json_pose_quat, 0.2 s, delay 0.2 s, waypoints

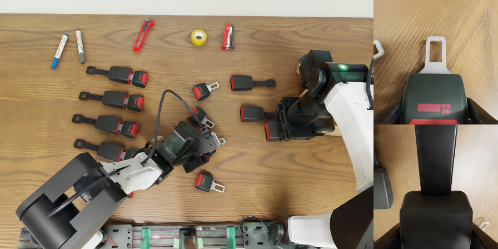R 265 -249 146, -8 9 -99, -100 -3 7, 49. L 247 -54 20, 29 -64 -71, -91 -41 0, 51. Camera 60 28 788, 33 -4 -94, -2 -100 3
{"right": {"position": [0.265, -0.249, 0.146], "rotation": [0.006, -0.716, 0.696, 0.058], "gripper": 0.049}, "left": {"position": [0.247, -0.054, 0.020], "rotation": [0.204, 0.776, -0.505, 0.318], "gripper": 0.051}}

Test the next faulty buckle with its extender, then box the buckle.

{"right": {"position": [0.327, -0.349, 0.158], "rotation": [0.049, -0.696, 0.713, 0.075], "gripper": 0.006}, "left": {"position": [0.250, -0.052, 0.017], "rotation": [0.194, 0.795, -0.478, 0.320], "gripper": 0.010}}
